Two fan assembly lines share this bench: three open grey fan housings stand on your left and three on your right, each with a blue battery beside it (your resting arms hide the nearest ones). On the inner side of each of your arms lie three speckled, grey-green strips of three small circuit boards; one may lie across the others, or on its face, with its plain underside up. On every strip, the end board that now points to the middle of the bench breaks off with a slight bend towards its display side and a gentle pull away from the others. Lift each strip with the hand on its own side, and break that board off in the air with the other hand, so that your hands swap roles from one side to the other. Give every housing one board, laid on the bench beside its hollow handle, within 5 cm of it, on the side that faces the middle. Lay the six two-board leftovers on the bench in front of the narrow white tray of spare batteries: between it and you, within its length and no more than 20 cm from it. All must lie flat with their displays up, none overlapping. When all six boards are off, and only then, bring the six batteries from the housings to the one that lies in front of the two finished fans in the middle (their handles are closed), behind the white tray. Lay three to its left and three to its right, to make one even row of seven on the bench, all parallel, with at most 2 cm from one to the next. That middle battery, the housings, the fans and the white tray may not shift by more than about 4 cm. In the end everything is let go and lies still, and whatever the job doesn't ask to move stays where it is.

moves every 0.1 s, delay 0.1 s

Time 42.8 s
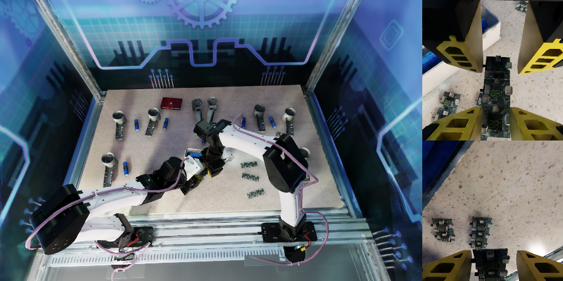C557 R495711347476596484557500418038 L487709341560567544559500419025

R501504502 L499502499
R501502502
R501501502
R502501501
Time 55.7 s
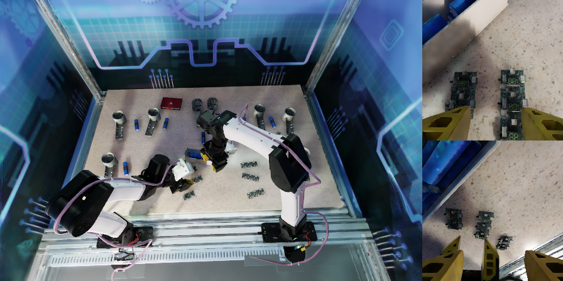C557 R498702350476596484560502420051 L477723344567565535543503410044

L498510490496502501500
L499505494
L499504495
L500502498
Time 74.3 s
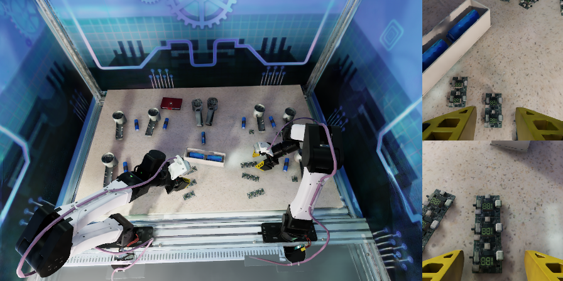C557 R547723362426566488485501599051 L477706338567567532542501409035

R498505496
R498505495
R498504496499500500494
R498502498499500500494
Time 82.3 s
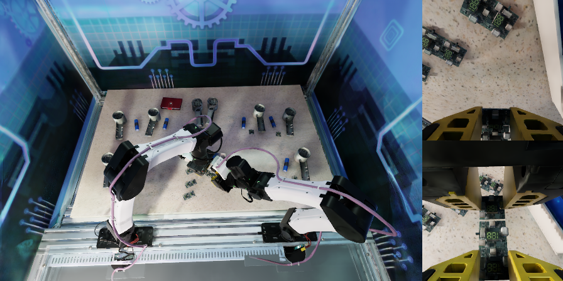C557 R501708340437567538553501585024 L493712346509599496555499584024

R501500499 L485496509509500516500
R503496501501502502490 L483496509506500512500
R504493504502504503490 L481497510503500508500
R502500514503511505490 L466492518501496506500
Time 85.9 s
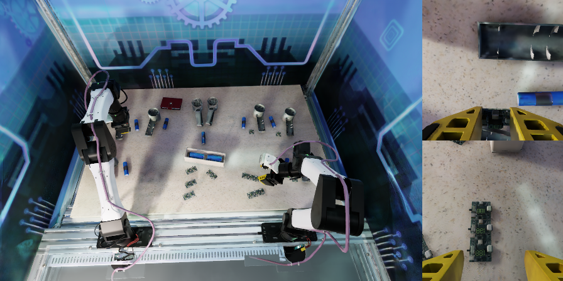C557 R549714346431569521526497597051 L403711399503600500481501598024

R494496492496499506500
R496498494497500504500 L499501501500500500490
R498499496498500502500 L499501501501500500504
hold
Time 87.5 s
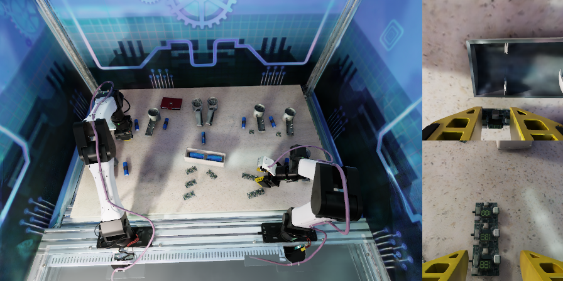C557 R547720346427565519525500597044 L402724397504600498487502599024

R498513494 L498505503
R498511493 L498503502501500500504
R498509494 L499500502
R498508495 L499500502
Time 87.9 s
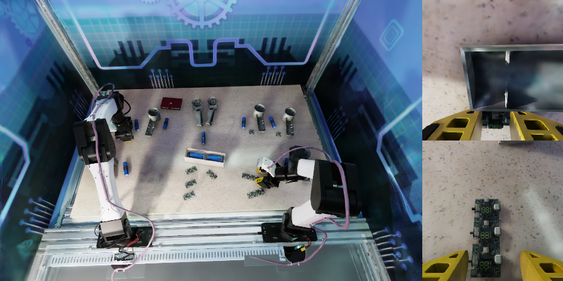C557 R547722345427565519525500597044 L402726397504600499487501599024

R498507495 L499500502501500500490
R498507495 L499500502
R498507494498500500495 L499500502501500500514
R499506496498501500495 L499500502501500500509
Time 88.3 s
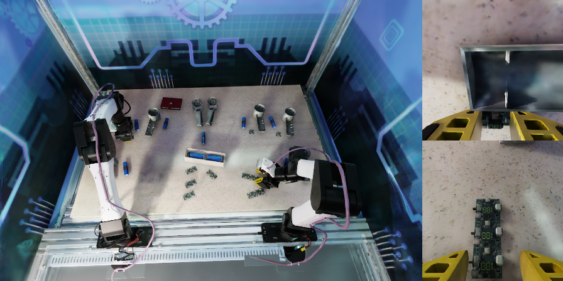C557 R546722345427565519525500597043 L402726397504600499487502599025

R500504498498501499493 L500485494498500500506
R500502499499501499495 L501470486494500499500
R501502499499500499492 L506449488496500499500
R501502499499500499495 L509432493499500499500
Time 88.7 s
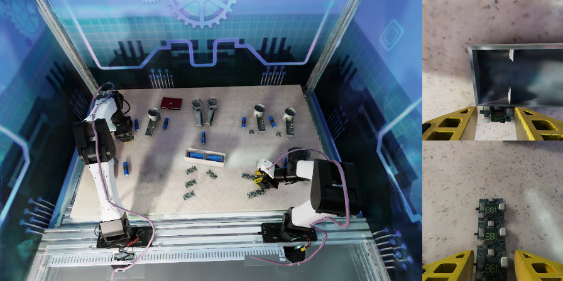C557 R546723345426565518525501597032 L402722397504600498487503599033

R501502499499500499484 L532438485503506497500
R501502499499500499486 L554447476505512495500
R500492491494501500492 L574461459502516493500
R499482482488501501492 L583470457503518492500
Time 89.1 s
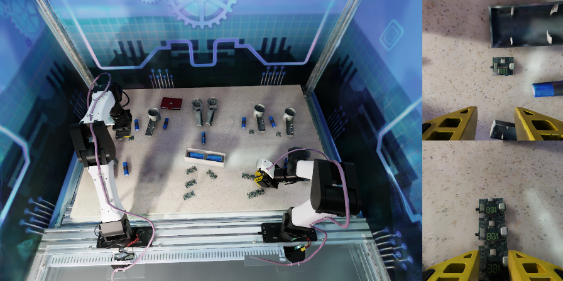C557 R546723344426565518525501597025 L410710394506600500492501600033

R502462491489508500492 L582478456503517492520
R506442506492514498490 L577482458503516492520
R486435525504520497490 L576482460503514492510
R464438531511523497490 L576482460503513492500
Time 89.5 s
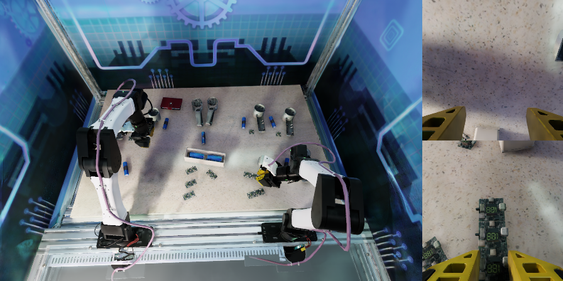C557 R546710345431568523534504594024 L439706377514599494517503598053

R436453523510525503490 L577482458502512491500
R427463524508530509490 L576482456501512491500
R423484519503530511490 L576483456501512491500
R423494518503530512490 L575483456500513491500
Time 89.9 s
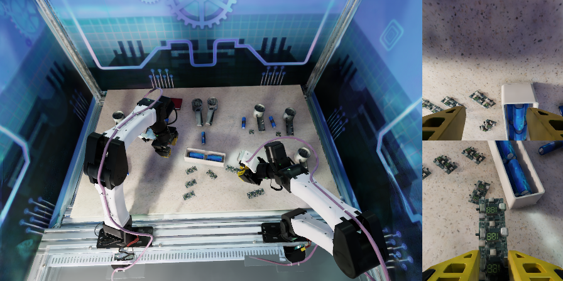C557 R519703341434568530541499591024 L465705364518598490536503593053

R439503515503523508490 L571488458500513491500
R454505511504516506490 L565491460500514491500
R475494515506511506490 L548495470500510493500
R485486514507506506490 L534498477499507495500
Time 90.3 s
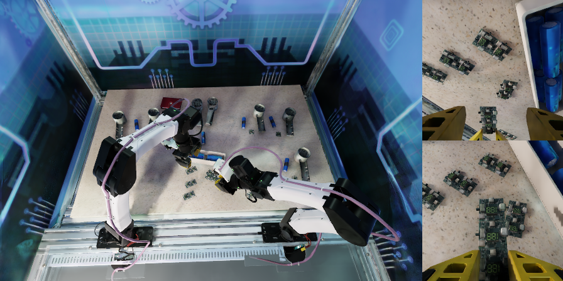C557 R504713337439573532550503587024 L486704351522596485554500584053

R490480515507504507490 L519499488499503497500
R490480514507503506490 L510499495
R490481513507502506490 L506499497
R490480513507502506490 L506499497
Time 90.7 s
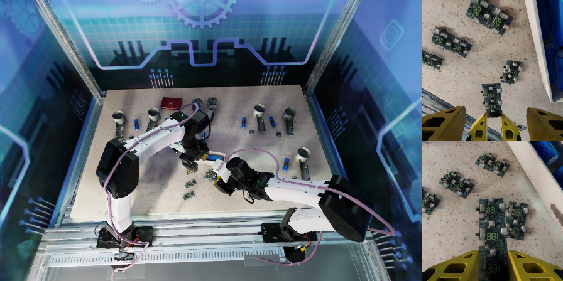C557 R504713337440573533551503586024 L489704349524596484556500583053

R490480513507502506490 L505499498
R490480513507502506490 L505498498
R491481512507501506490 L504499498
R492483510506501505490 L504499499
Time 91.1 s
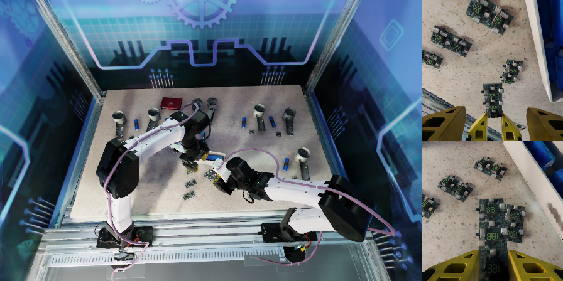C557 R503712338439571535552502585024 L489704349524596484556500583053

R493486508504500504490 L503499499
R495490505503500503490 L503499499
R498494503 L502498500
R500498500 L501498501
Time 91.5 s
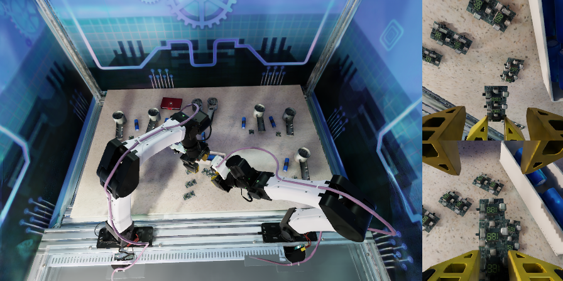C557 R501708341436567538553501585024 L490704348524596484555500583053

L501498501
L501498501
L500499501
hold
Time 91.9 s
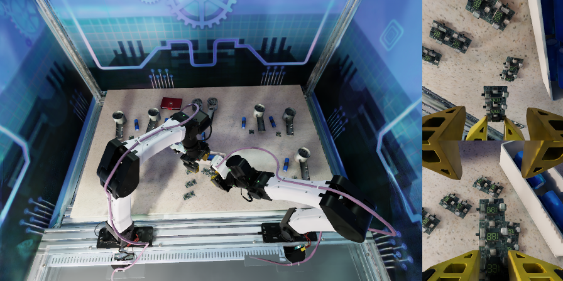C557 R501708341436567539553501585024 L490704348525596484555500583053

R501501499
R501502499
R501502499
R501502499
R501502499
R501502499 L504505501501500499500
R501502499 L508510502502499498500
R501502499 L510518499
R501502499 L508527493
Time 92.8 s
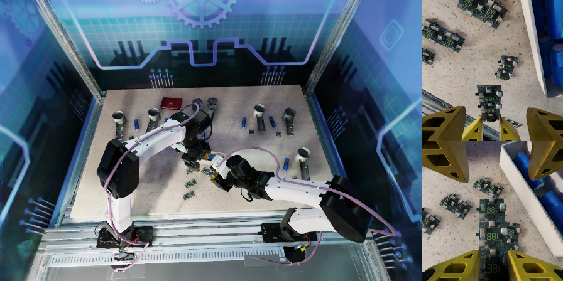C557 R501707341436566539553501585024 L492704349527595486555497583053

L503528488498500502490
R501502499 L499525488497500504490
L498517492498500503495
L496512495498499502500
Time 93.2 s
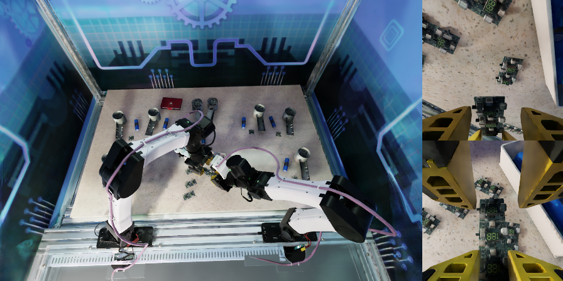C557 R501707341436566539553501585024 L494709347526595485556497583043

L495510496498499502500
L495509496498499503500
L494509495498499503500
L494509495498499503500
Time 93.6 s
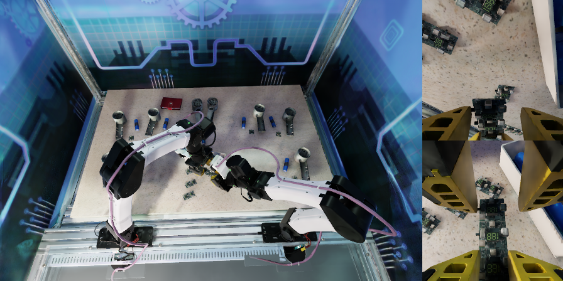C557 R501707341436566539553501585024 L495710347526595485556497583043

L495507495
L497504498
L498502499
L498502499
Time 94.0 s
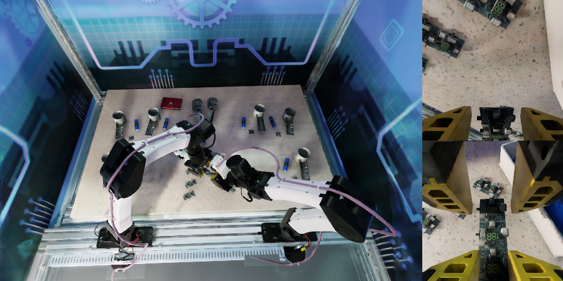C557 R501707341436566539553501585024 L494712346525595484555500583043

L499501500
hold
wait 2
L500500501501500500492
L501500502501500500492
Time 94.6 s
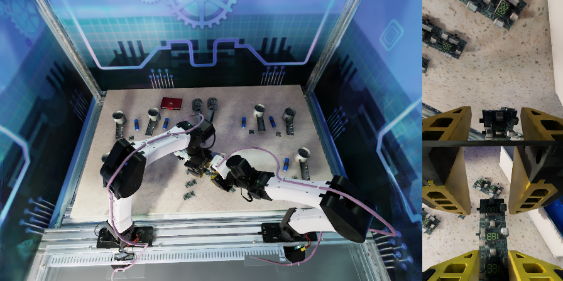C557 R501707341436566539553501585024 L493712345525596484555500583040

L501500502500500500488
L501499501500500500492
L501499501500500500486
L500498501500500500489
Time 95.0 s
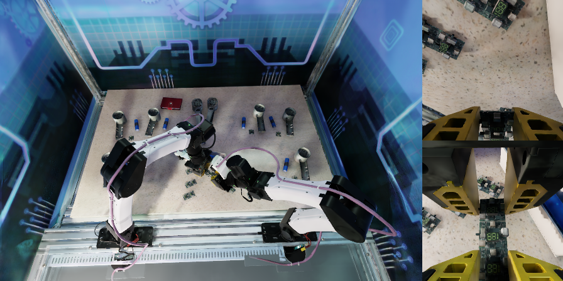C557 R501708340436567538553501585024 L494713346525596484555500583025

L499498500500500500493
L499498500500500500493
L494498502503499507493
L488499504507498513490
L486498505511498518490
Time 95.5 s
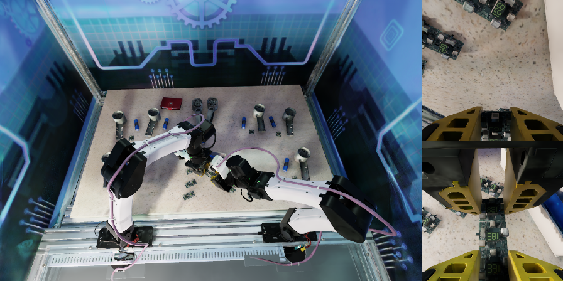C557 R501708340436567538553501585024 L494713346522597486555500583024

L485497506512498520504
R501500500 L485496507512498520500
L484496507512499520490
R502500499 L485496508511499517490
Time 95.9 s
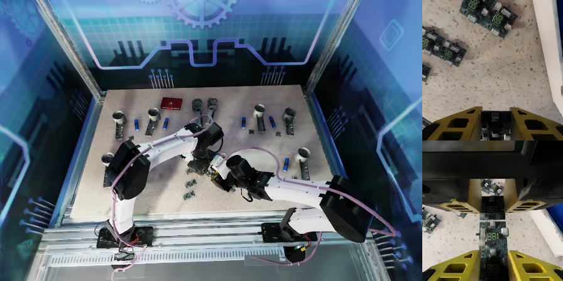C557 R501708340436567538553501585024 L493712346506600496556500583024

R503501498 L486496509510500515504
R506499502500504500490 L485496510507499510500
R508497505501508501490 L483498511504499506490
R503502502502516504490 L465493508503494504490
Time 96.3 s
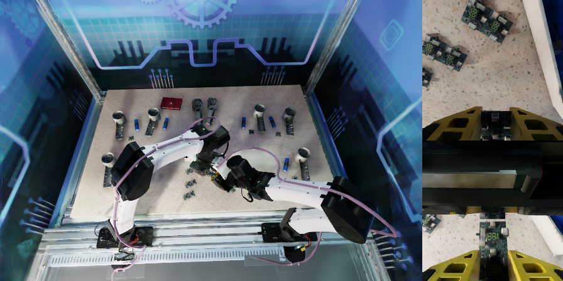C557 R502707340436566539553501585024 L493712347499600501557499582024

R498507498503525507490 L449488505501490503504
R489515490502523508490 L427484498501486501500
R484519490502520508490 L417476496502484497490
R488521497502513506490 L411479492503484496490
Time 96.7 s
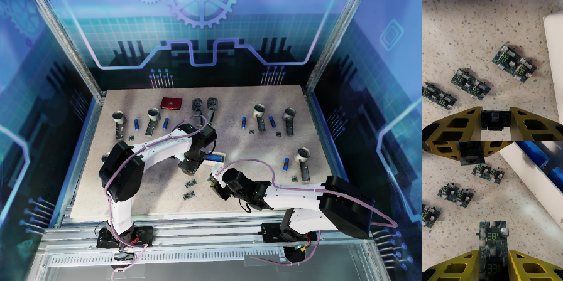C557 R501714335443567547563500577024 L476712347494600498547504588024

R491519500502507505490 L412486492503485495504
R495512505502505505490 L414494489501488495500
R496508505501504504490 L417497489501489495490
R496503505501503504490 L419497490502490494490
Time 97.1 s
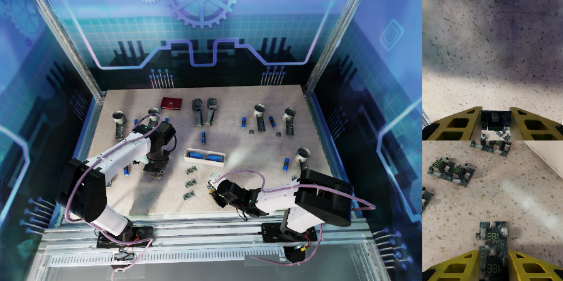C557 R501723332446568549567499574024 L445707343496600498525503597024

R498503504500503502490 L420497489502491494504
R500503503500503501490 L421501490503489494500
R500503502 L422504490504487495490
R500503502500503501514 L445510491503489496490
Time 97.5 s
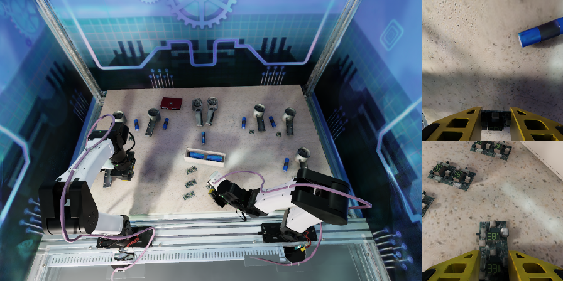C557 R500723332445567550567500574024 L412708339501600498498502600024

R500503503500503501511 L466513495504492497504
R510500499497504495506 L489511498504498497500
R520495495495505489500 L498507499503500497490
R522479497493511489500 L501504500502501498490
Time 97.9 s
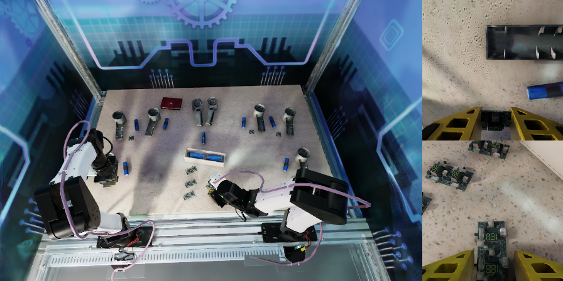C557 R501723332447568550568500573034 L404710337502600498489502599024

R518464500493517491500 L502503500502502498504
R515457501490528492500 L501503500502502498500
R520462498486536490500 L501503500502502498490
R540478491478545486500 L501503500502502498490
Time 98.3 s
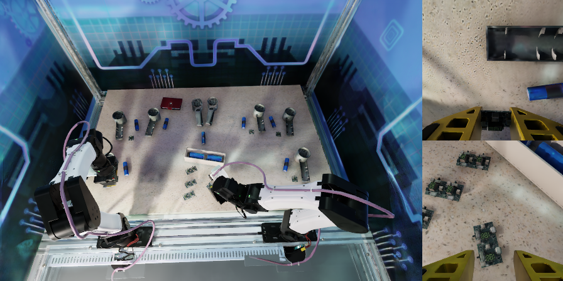C557 R502709333460575553582502558034 L404710336502600498489502599024

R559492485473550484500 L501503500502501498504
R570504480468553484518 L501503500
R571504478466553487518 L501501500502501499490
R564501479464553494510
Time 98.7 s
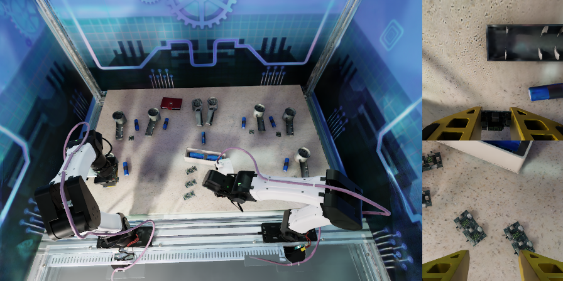C557 R512706332488588546598504519046 L404711336504600499490501599024

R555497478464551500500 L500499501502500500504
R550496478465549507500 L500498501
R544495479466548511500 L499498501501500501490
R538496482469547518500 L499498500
